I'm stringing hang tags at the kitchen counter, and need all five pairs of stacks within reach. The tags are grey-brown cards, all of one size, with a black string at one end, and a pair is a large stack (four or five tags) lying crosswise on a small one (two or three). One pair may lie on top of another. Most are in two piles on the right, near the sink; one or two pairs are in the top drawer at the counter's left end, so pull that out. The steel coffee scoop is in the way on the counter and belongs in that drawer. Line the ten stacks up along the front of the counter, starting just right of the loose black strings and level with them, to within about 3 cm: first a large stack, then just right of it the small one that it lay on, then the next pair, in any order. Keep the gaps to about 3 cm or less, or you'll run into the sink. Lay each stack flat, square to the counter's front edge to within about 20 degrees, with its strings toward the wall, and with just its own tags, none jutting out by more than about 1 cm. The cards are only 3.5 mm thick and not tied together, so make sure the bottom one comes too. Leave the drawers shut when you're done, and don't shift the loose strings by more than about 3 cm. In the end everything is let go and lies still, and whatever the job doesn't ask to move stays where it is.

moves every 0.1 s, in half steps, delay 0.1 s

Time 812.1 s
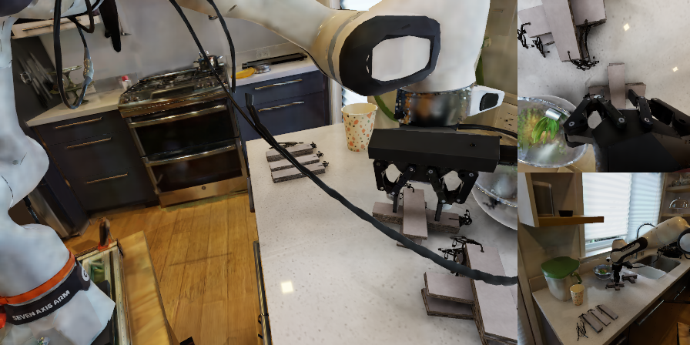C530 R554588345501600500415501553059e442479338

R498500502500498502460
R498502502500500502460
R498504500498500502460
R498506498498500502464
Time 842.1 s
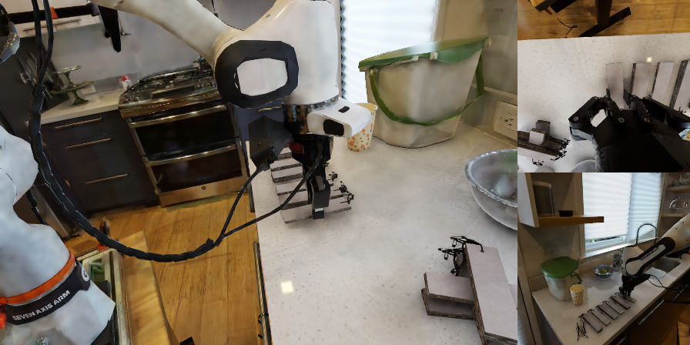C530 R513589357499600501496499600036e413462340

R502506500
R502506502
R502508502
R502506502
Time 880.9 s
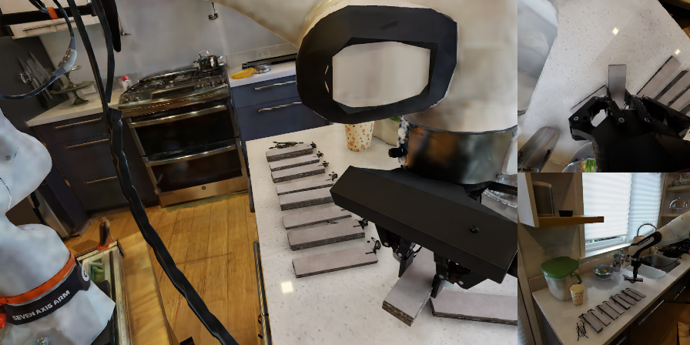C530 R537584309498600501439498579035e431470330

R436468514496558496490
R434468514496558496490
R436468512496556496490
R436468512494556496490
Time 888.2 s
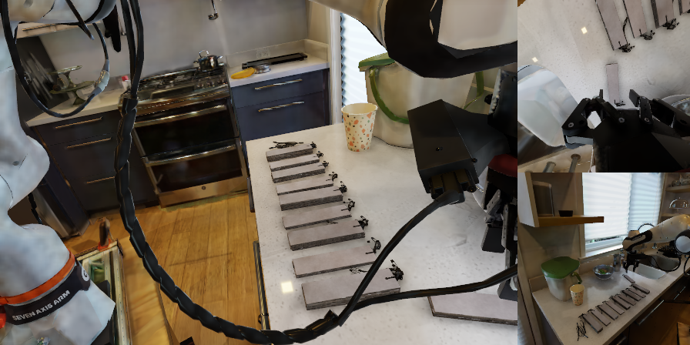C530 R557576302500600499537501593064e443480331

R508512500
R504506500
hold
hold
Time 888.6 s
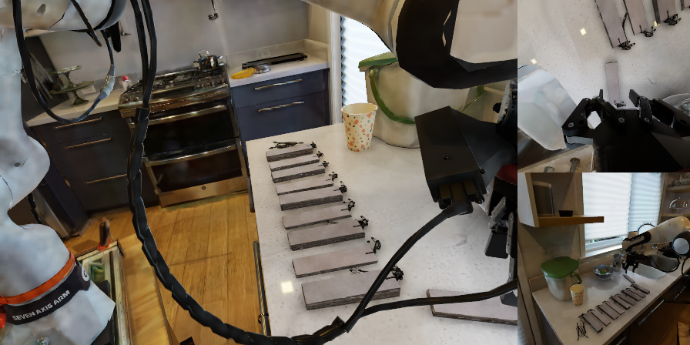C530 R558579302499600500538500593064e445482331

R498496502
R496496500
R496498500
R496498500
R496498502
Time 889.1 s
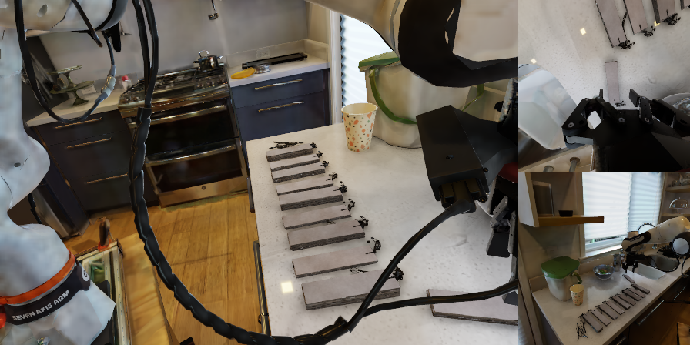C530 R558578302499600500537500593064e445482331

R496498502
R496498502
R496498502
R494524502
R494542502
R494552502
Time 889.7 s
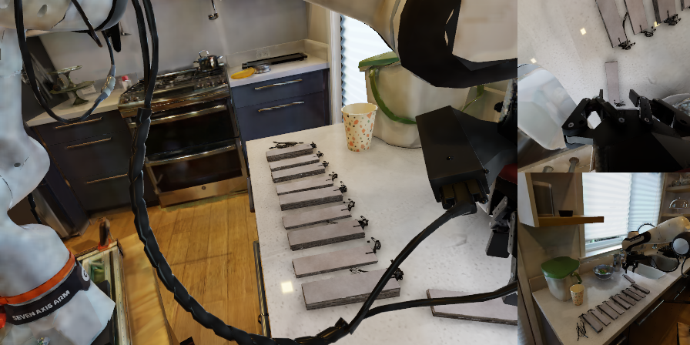C530 R557579302499600500537500593064e445482331

R500558502
R508556502
R510552502498500494500
R512546502498500494500
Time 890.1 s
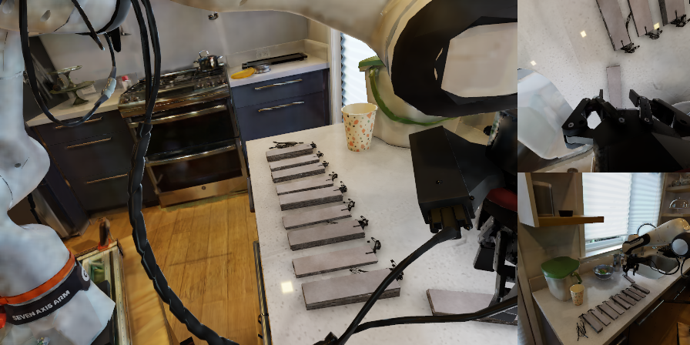C530 R556585303497600501537500593064e446483331

R512538502498500494500
R512534502498500494500
R514526500498500494500
R514526500
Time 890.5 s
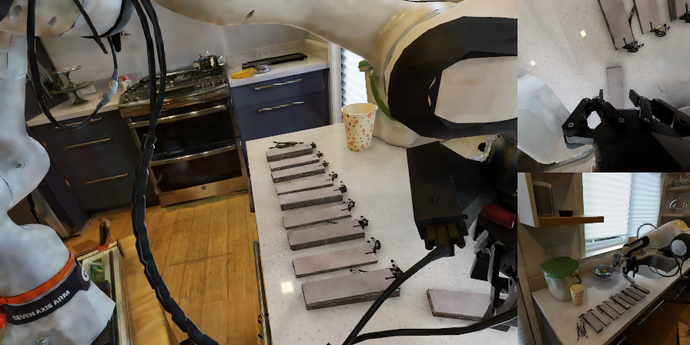C530 R555589303497600501537500593064e447484331

R514528500
R512528502
R512526502
R512520502
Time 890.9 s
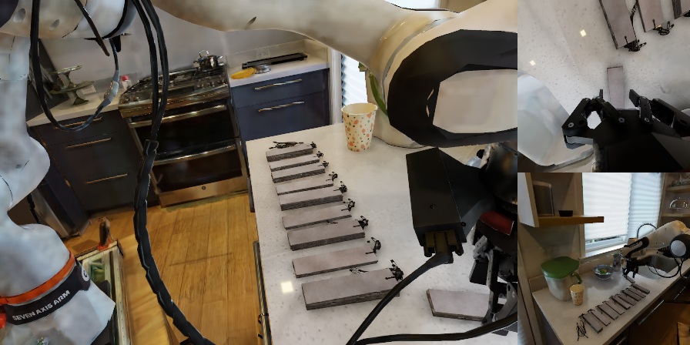C530 R555591303497600500537501593064e447485331

R512516502
R514514502
R514512502
R510512502
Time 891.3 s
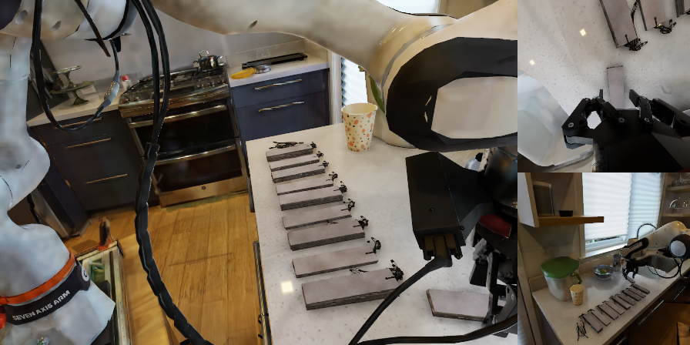C530 R556592303499600500537500593064e448485331

R506510500
R502506498
R502500498
hold
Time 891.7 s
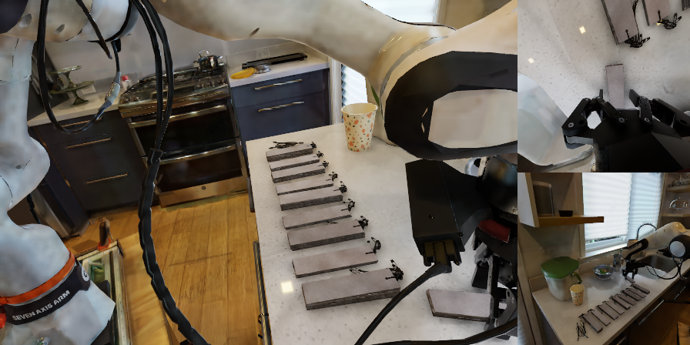C530 R557594303500600500537500593064e448485331

hold
hold
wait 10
R496500502500500502460
R496500502500500502460
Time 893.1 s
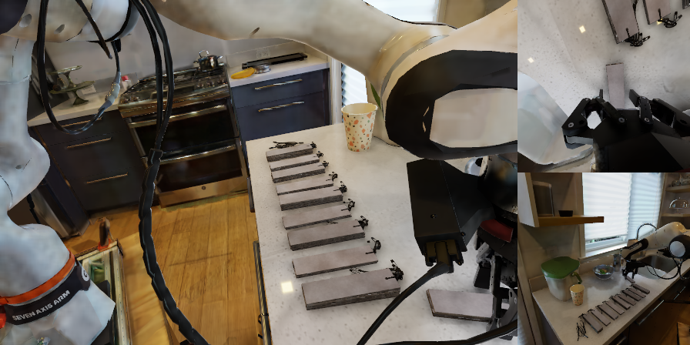C530 R557593302500600500537500593061e448485331

R496500502500500502460
R496500500500500502460
R496500500500502502460
R496502500500502502464
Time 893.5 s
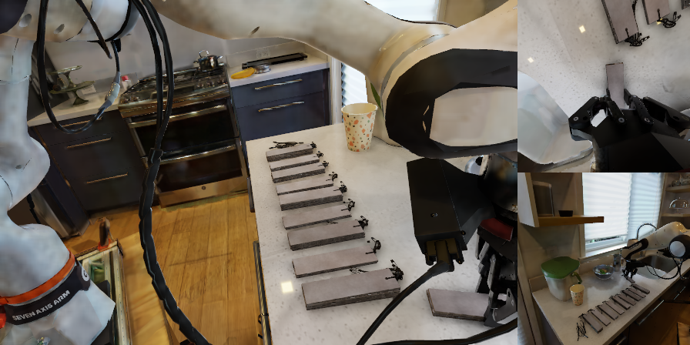C530 R558593303500600500537500593036e448485331

R496502500500502502465
R496502500500500502465
R494478500
R490454498
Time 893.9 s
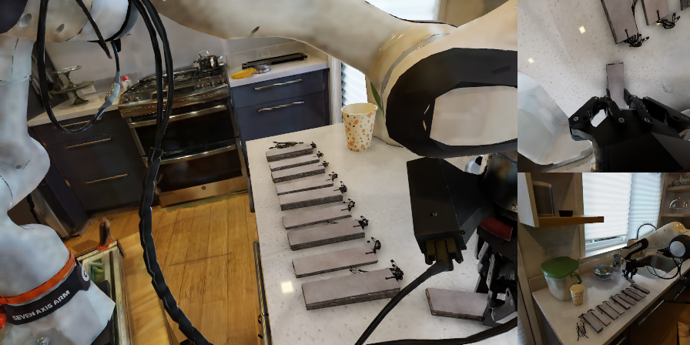C530 R557593303500600500537500593036e448485331

R460430495500492500490
R430414490500482498490
R402428487498474498490
R382450488498468498490
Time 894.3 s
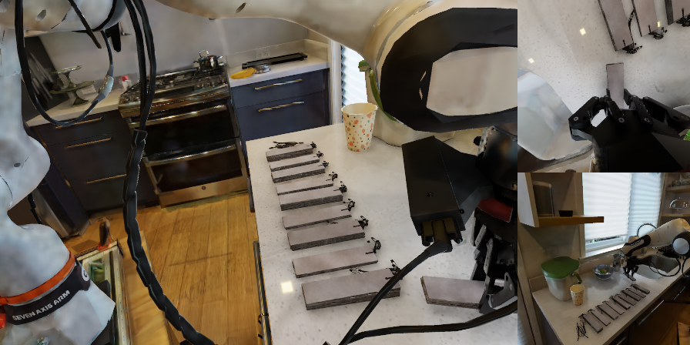C530 R552584302499600501533499594036e442480331

R380472490498466498490
R382488492498464496490
R386496490498462494490
R392498489496464494490
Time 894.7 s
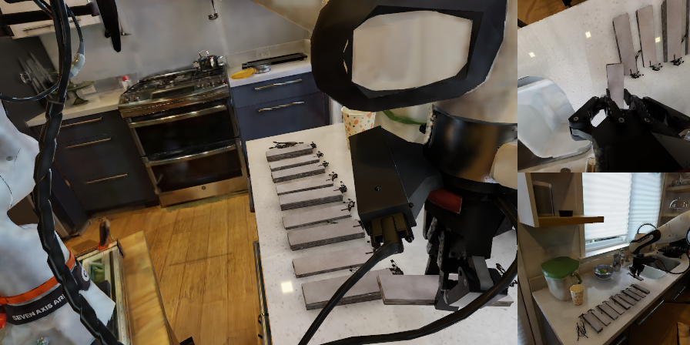C530 R537580302497600502519499598036e431470330

R398508489496464492490
R410516489496468492490
R422522490498470492490
R446518490498478492490
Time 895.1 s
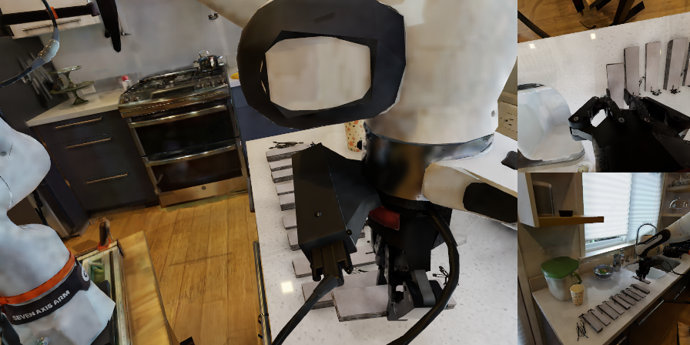C530 R523582301496600501505499600036e422465330

R466524491496484492490
R482526491496488492490
R492528490496490492490
R496528490496492492490
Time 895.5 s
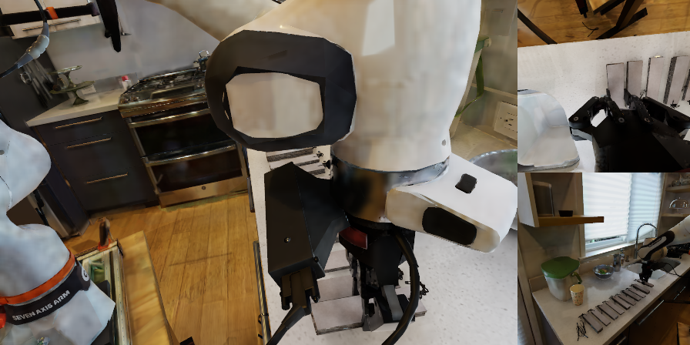C530 R518586301496600502500498600036e419464329

R500526490496492492490
R504524490496494492490
R506524490496494492490
R508526490496494492490
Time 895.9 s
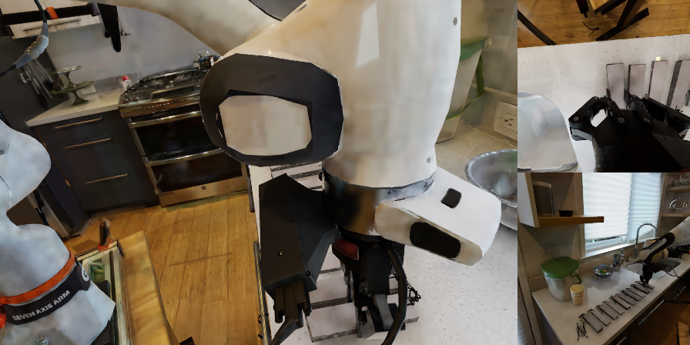C530 R517589301497600501500499600036e419464329

R510524490496494492490
R510520492498494494490
R512514492498494494490
R512510492498494492490
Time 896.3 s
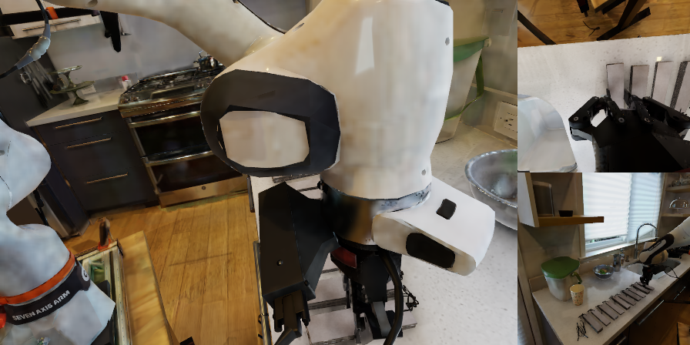C530 R517591301497600501499499600036e420464329

R514506492498496492490
R514506492498496492490
R512506492498496492490
R508506494498496494490
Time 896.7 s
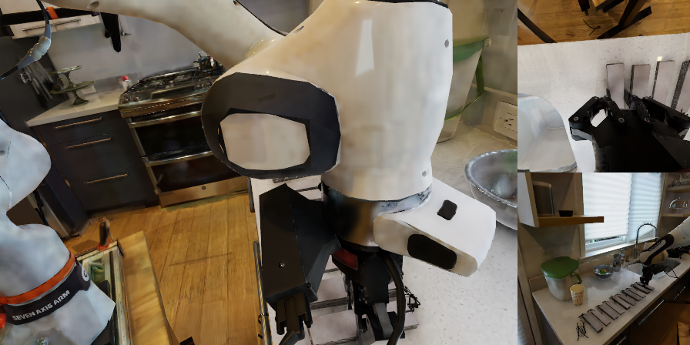C530 R518591300498600500498500600035e420464329

R504506496
R500502498
R500500498
hold
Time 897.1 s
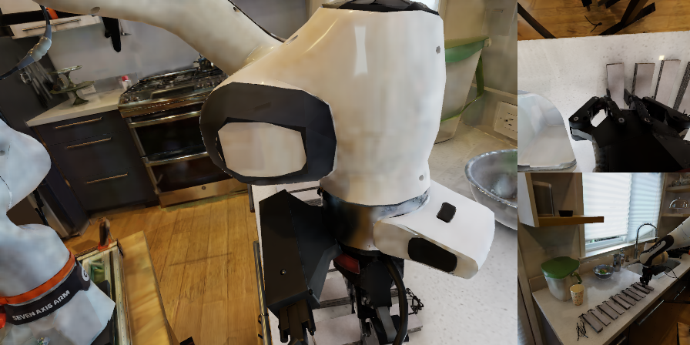C530 R518592299500600500497500600035e421465329

hold
hold
hold
hold
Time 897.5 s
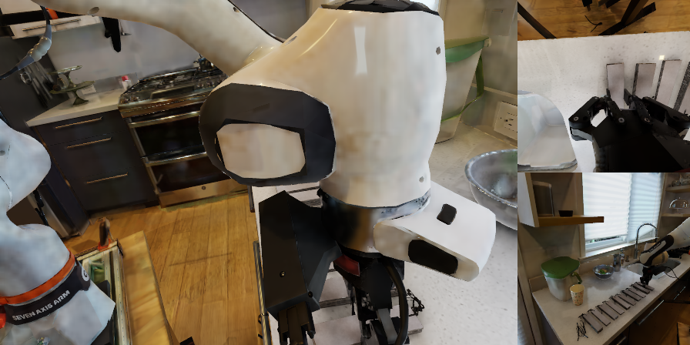C530 R518592299500600500497500600035e421465329

hold
hold
hold
hold
R500498500500500500514
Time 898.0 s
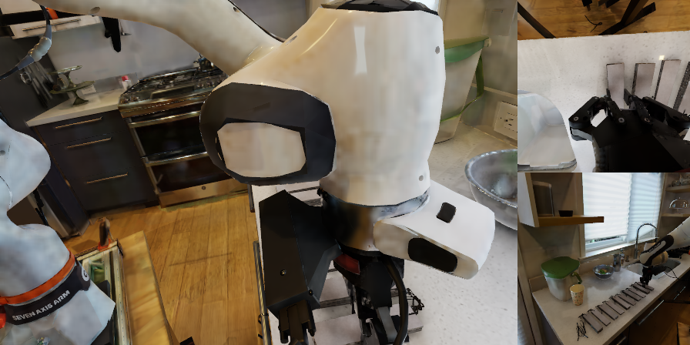C530 R518592300500600500497500600035e421465329

R500498500500500500509
R500498500500500500509
hold
hold
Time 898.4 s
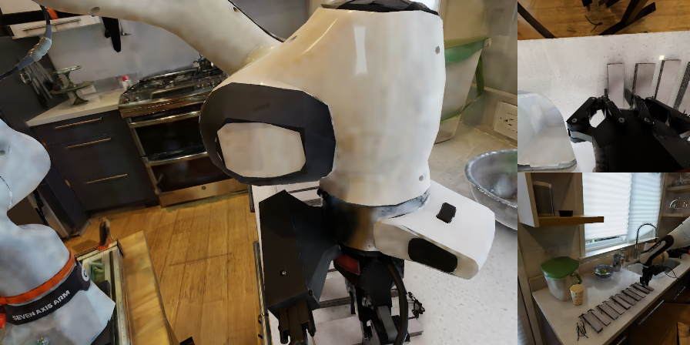C530 R518592300500600500497500600044e420464329

hold
R500476500
R500452502
R502414504
R500384506
R506364510500500504507
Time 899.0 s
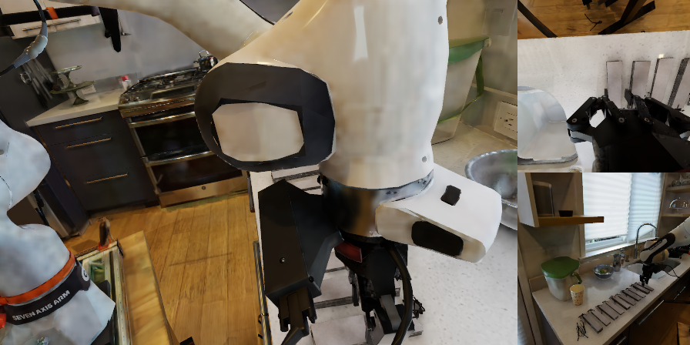C530 R520586300502600500496500600044e418463329

R510358514498502504507
R517362517496502506511
R523370521496504506506
R523392517496504506507
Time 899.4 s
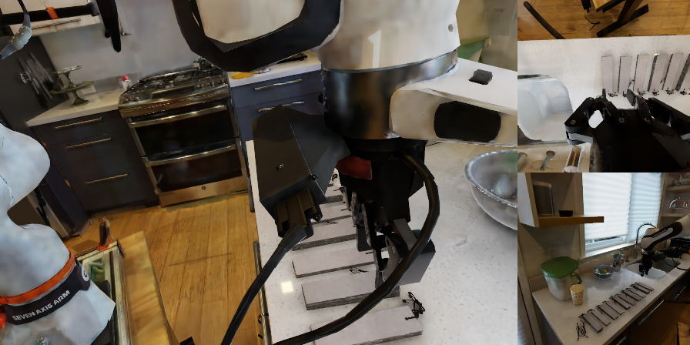C530 R522565303503600502495498600055e410461330

R520412513494504506500
R510448504494504508500
R504476498494504508500
R498494494494504508500
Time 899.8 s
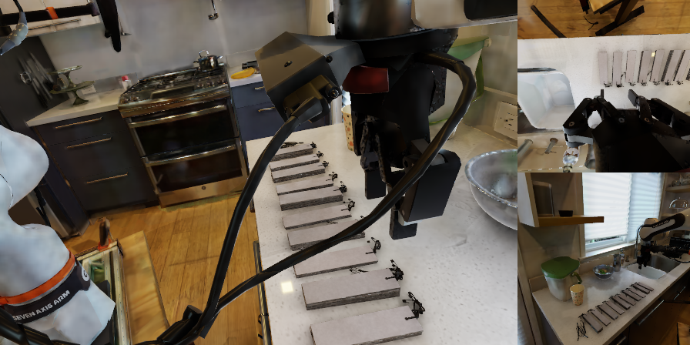C530 R526552306503600503496498600060e409460330

R498502492494504508500
R498502492494502506500
R498502492494502506500
R500502494494502506500
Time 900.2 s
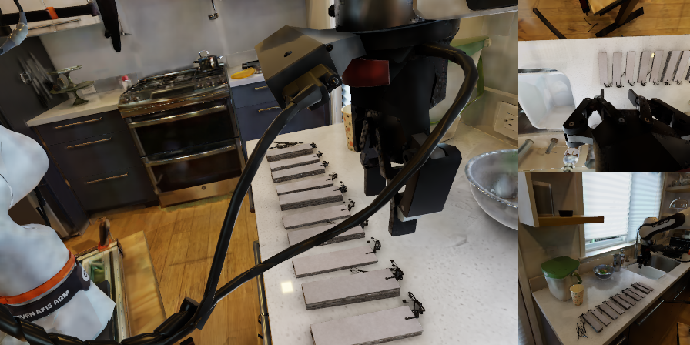C530 R525552306502600501496499600060e409460330

R502502498496502504500
R504502498
R504502498
hold
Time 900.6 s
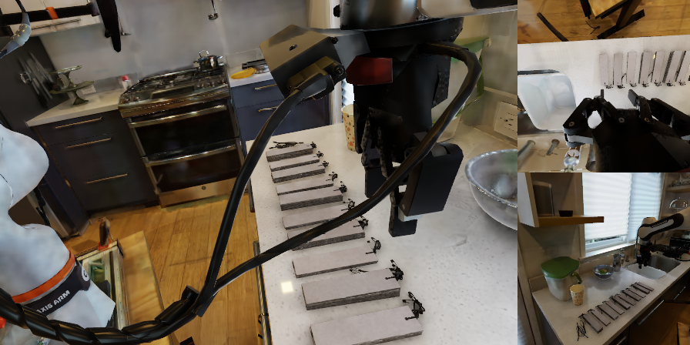C530 R526552306500600500497500600060e410460330

hold
hold
hold
hold
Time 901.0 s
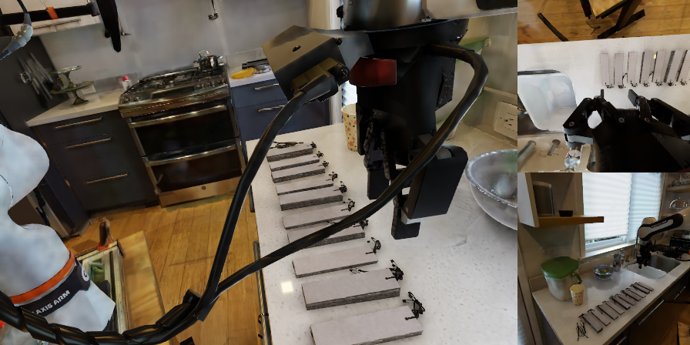C530 R526552305500600500497500600060e411461330

hold
hold
hold
hold
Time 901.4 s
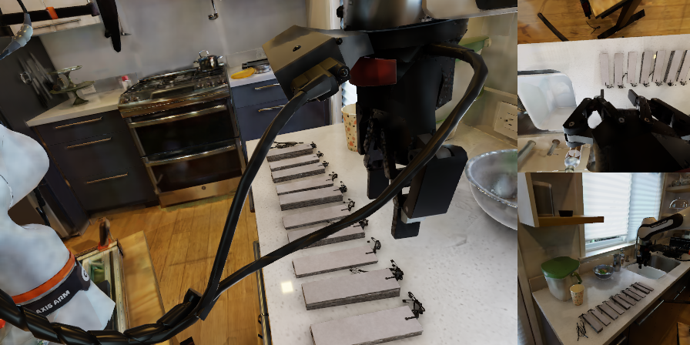C530 R526552305500600500497500600060e411461330

hold
hold
hold
hold
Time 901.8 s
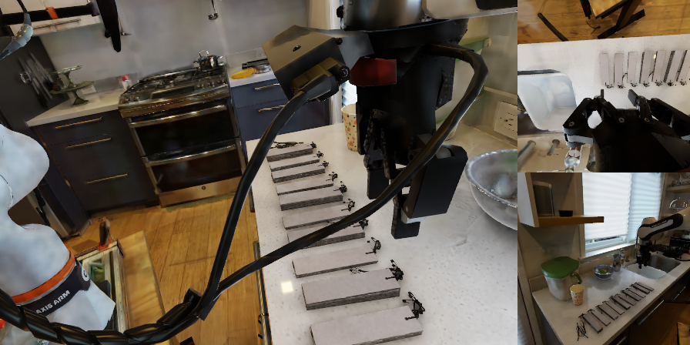C530 R526552305500600500497500600060e411461330

hold
hold
hold
hold
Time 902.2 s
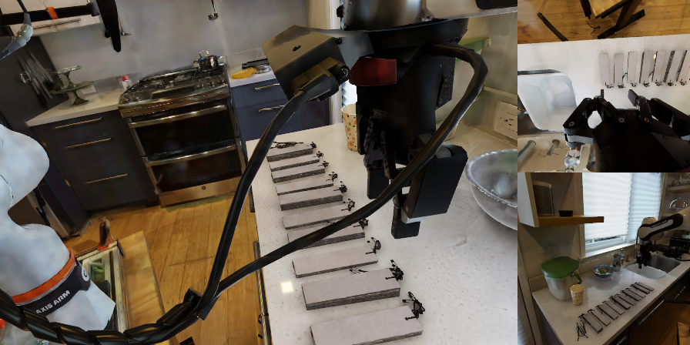C530 R526552305500600500497500600060e411461330

done
